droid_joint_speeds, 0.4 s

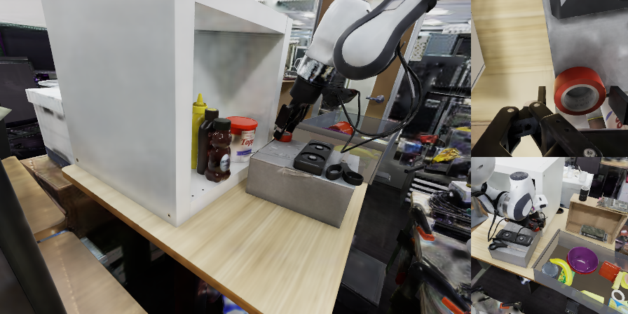R joints -22 1 17 -147 -2 165 4, 524 -41 116, 29 -3 -96, 10 99 0, 67. Camera 310 588 313, 46 -79 -40, -84 -54 10

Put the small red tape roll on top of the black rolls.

[-0.01, 0.01, 0.01, 0.01, -0.01, 0.00, 0.01, 0.28]
